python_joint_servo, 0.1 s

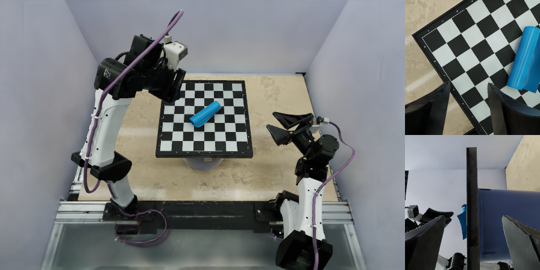R joints -22 39 24 16 -51 91, 266 -244 287, 88 48 0, 0 0 -100, 77. L joints -32 103 148 -90 1 1, 306 111 396, 59 -39 -71, -55 -83 0, 49. Camera -157 16 958, 48 -1 -88, 0 -100 1
right.servo_j([-0.390, 0.683, 0.422, 0.281, -0.889, 1.584])
right.gripper.move(0.077)
left.servo_j([-0.563, 1.802, 2.583, -1.563, 0.017, 0.012])
left.gripper.move(0.049)

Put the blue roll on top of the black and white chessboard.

right.gripper.move(0.078)
left.servo_j([-0.560, 1.835, 2.651, -1.615, 0.018, 0.020])
